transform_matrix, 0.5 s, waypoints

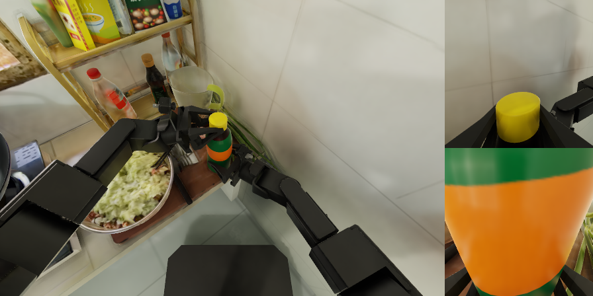R 504 37 84, 57 81 -10, 82 -58 1, 70. L 507 35 238, 7 -97 23, -100 -7 1, 42. Base. Camera 219 24 614, 50 0 -86, 0 -100 0
right matrix: 0.052 0.817 0.574 0.504 0.085 -0.577 0.813 0.037 0.995 0.007 -0.099 0.084; gripper: 0.070
left matrix: -0.006 -0.998 0.067 0.507 0.227 -0.067 -0.972 0.035 0.974 0.009 0.227 0.238; gripper: 0.042
base: 0.000 0.000 0.000

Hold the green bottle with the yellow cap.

right matrix: 0.049 0.821 0.568 0.502 0.083 -0.570 0.817 0.038 0.995 0.007 -0.096 0.085; gripper: 0.029
left matrix: -0.126 -0.822 0.555 0.505 0.183 -0.569 -0.802 0.040 0.975 0.001 0.223 0.241; gripper: 0.000
